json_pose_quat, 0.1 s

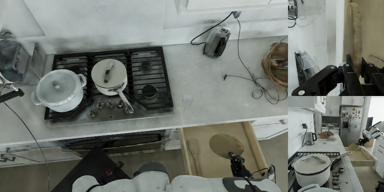R 612 -382 47, 62 59 -52, -37 -36 -86, 13. Camera 195 -135 1050, 35 29 -89, 64 -77 0
{"arm": {"position": [0.612, -0.382, 0.047], "rotation": [0.452, -0.802, 0.338, -0.194], "gripper": 0.013}}

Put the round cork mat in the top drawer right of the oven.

{"arm": {"position": [0.624, -0.391, 0.030], "rotation": [0.462, -0.802, 0.328, -0.189], "gripper": 0.000}}
